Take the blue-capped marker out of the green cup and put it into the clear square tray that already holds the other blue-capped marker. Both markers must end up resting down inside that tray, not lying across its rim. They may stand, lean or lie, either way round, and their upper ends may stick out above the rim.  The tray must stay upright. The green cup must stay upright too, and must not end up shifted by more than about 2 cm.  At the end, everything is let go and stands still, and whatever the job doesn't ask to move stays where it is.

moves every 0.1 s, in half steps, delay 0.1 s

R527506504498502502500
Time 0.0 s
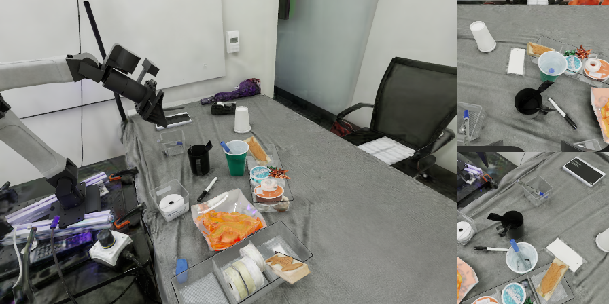C534 R445589424566567533544500410075

R554512508499504504500
R604528517496510511500
R640548518493516519500
R658568519491522524500
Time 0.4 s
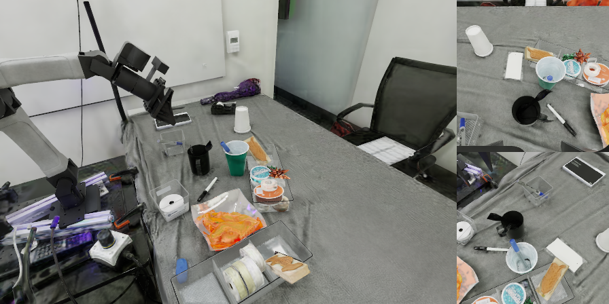C534 R455589426566569531542501409075

R657578519490526528500
R627584512490524526500
R602590507490522526500
R558586495491518524500
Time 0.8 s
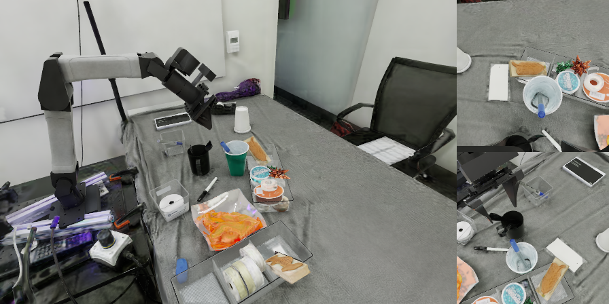C534 R482599432562575523533501406075

R531578489493514521500
R506560485494510517500
R496540486494508513500
R494530487496506511500
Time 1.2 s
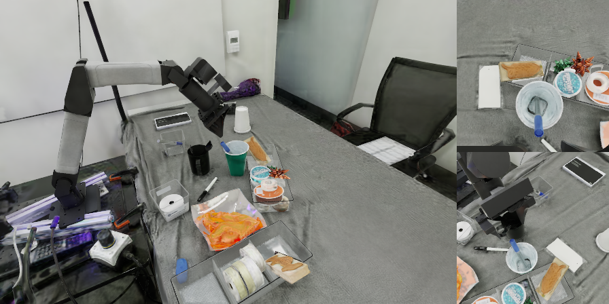C534 R489606433559579519529501404075

R494528489495506509500
R494530489496504511500
R494530489496504511500
R492530489496504511500
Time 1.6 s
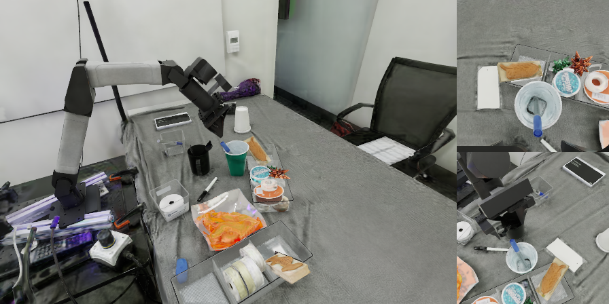C534 R489606433559579518528501404075

R495524491495502509500
R495514495
R498504498
hold
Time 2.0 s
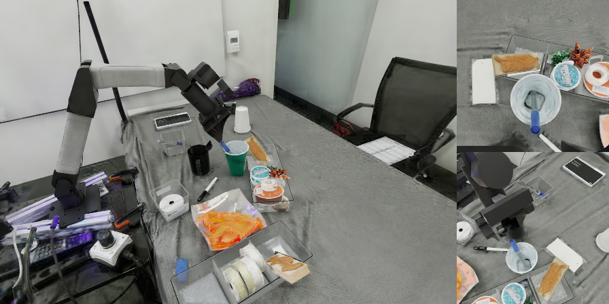C534 R488610431555582515526500404075

R502494502
R502494502
R502494502
R502496502
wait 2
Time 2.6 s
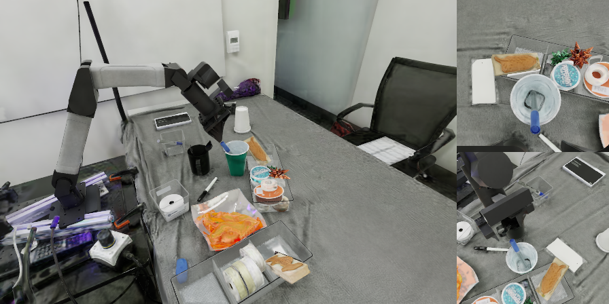C534 R488610431555582515526500404075

hold
hold
R508516499502500498469
R516532496502500498469
R524548496502498498482
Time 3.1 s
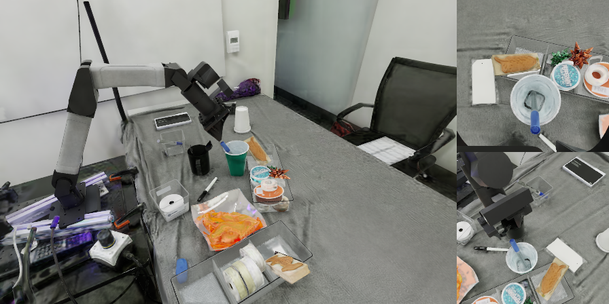C534 R488610431556581515526500403051

R526562498
R525566502
R521562507
R515550508
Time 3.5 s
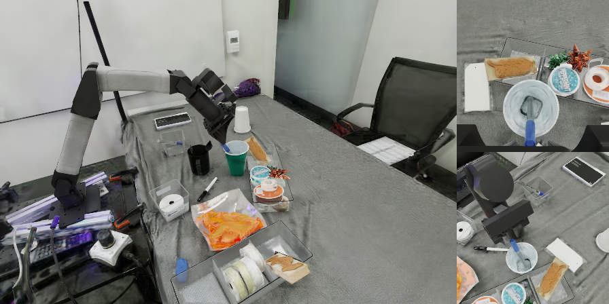C534 R492616430557581515525500403042

R511538506
R507528505
R505522503
R501522504
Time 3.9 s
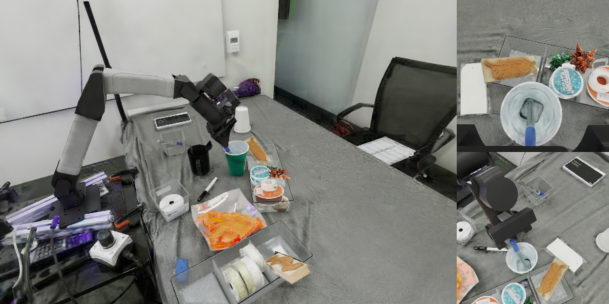C534 R494619431557581515525500403042

R498522502
R498524502
R498524502
R496522501
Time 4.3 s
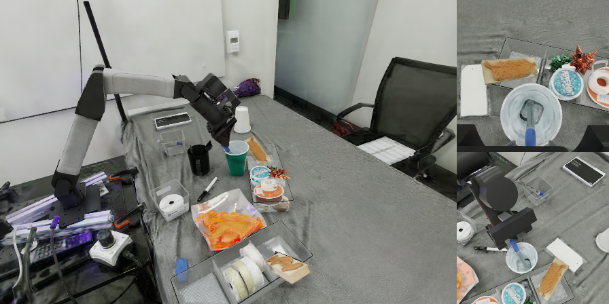C534 R495619431558580515525500403042

R496518501
R498508500
hold
R502496500
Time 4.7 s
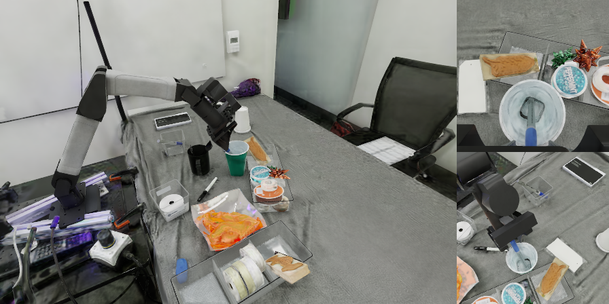C534 R494622431556581515527500404042

R500496500
R500496500
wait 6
R498496500500500500493
R498496500500500500493
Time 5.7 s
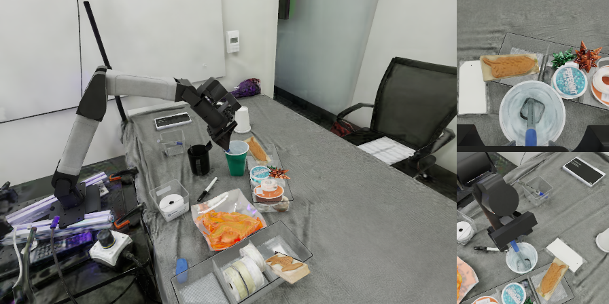C534 R494622431556581516527500404041

R498498500500500500487
R500498500500500500487
R500498500500500500493
R500498500500500500491
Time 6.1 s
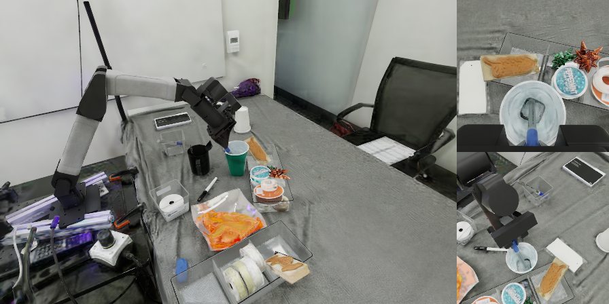C534 R494622431556581516527500404018

R500498500500500500488
R500498500500500500491
R500498498498500500492
R500498498498500500495
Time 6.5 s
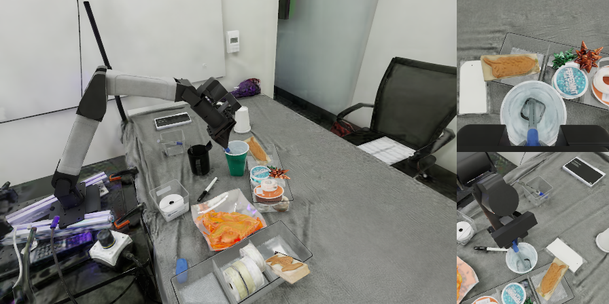C534 R494622432556581516527500404014

R500498500500500500495
R496492499500500502495
R492486497
R487476496499500504490
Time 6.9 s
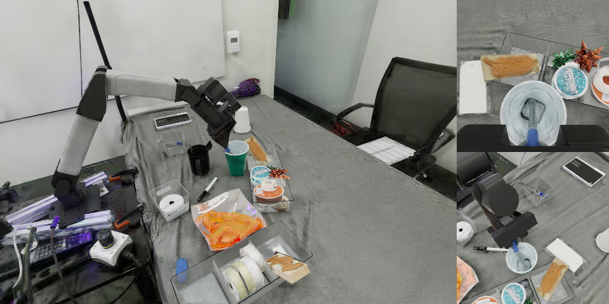C534 R494622432556581516527500404014

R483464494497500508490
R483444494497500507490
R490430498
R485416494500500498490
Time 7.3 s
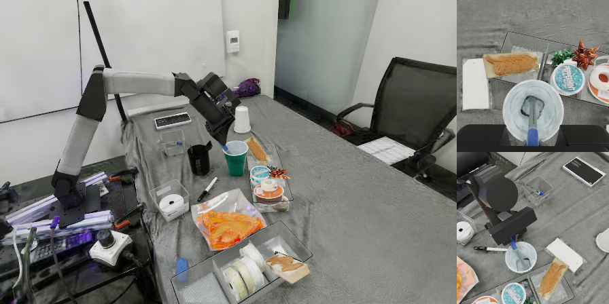C534 R493616431554582515527500404007

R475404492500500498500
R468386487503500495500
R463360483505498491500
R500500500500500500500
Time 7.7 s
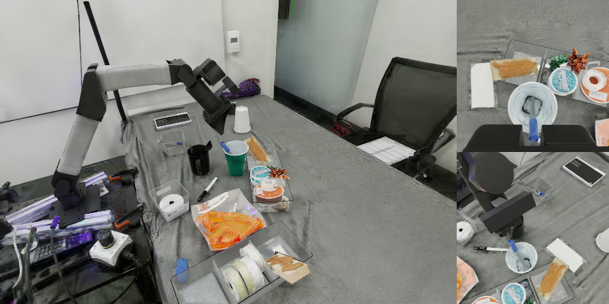C534 R491606430555582515527500404000

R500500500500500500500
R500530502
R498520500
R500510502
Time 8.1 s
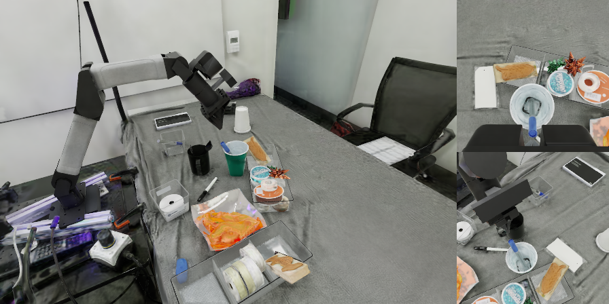C534 R491602430556581516527500404000

R500510502
R490530498498496502540
R481550493499492504540
R481558495499490504540
R496536499502490498540
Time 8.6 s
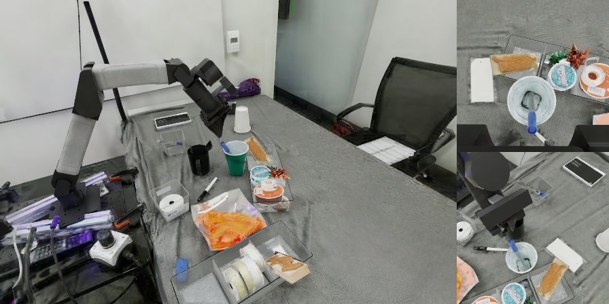C534 R488610429551585515528500404040

R515490506506492485526
R524470509507496481514
R519462507508498483500
R513462506506498485500
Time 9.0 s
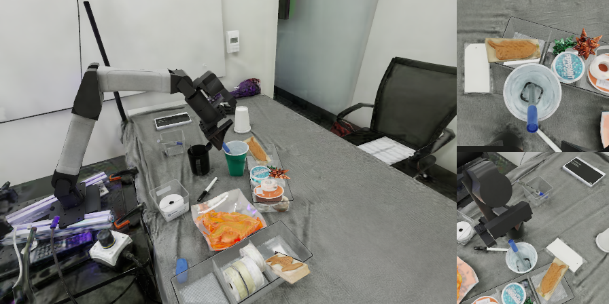C534 R487617429548586515531499405075

R509464505506498487500
R507466503506498489500
R507470503505498491500
R506480501503500493500
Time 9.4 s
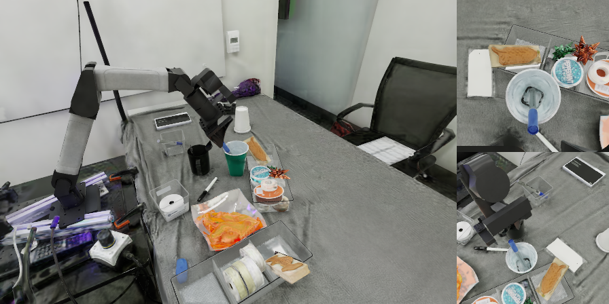C534 R488613429552584517532500405074

R502494500
hold
R498506498
R498506498
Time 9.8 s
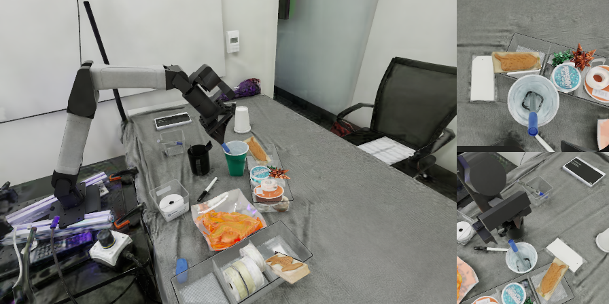C534 R489611429554582518532500405074

R498506498
R498506498
R498506498
R498506498
R498504498
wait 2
R508524503500500500493
R519542505500500500493
R525554508500500498487
R534558511502500498487
R532560509500500500487
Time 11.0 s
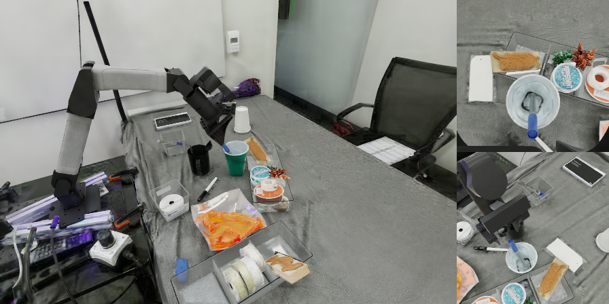C534 R490614430555582519532500405053

R527558508500500502496
R519546507500500502492
R513532506
R511526506
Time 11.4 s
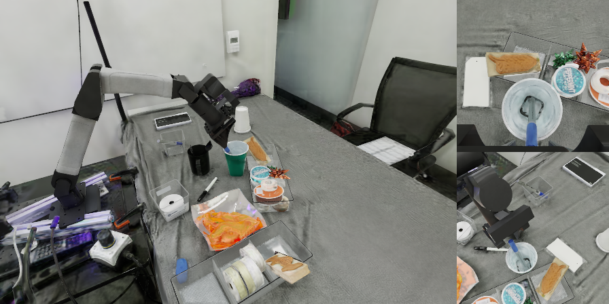C534 R493618430555581519532500405044

R509528505
R507528505
R505528503
R503526504
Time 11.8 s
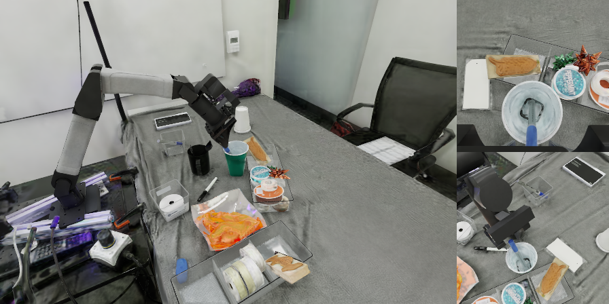C534 R493619430556581519532500405043

R500518502
R500508502
hold
hold
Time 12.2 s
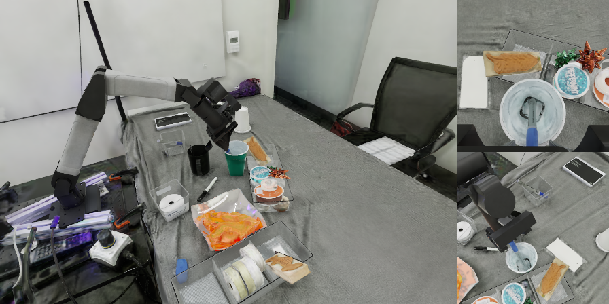C534 R494622431554582519532501405043

hold
R500498500500500500493
R500498500500500500493
R500498500500500500487
R500498500500500500487
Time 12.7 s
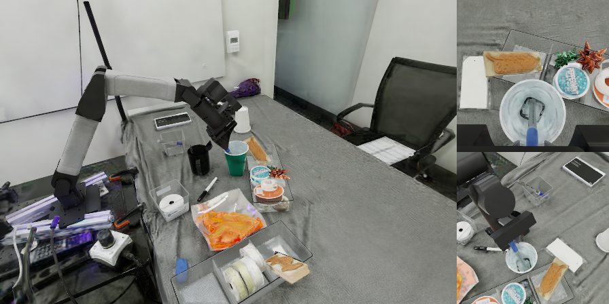C534 R494622431554582519532501405032

R500498500500500500487
R500498500500500500491
R500498500500500500489
R500498500498500500492
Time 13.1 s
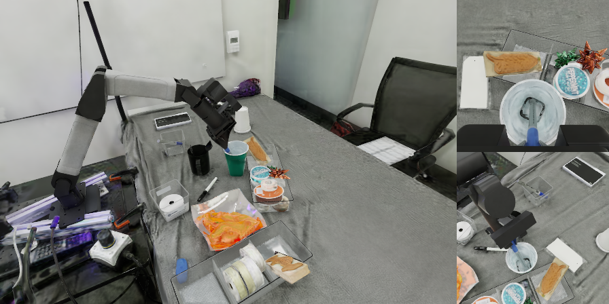C534 R494622431554582519532501405015

R500498500498500500495
R500498500498500500495
R496494499
R493488497
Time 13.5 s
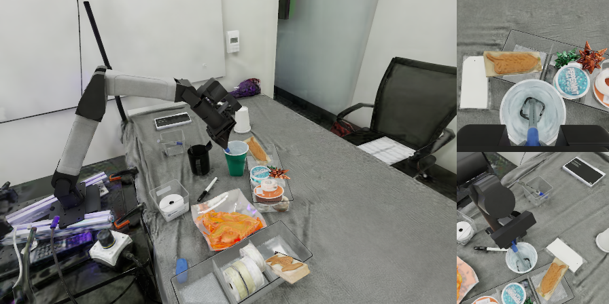C534 R494622431554582519532501405014

R487478496499500504490
R483466494497500508490
R485446494497500507490
R489434496
R481418493500500500490
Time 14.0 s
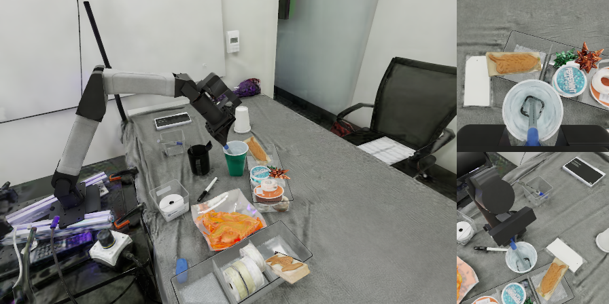C534 R493616431553583519532501405014

R470408488500500500490
R461388485502500498490
R457360482503500492490
R439348499506498489490
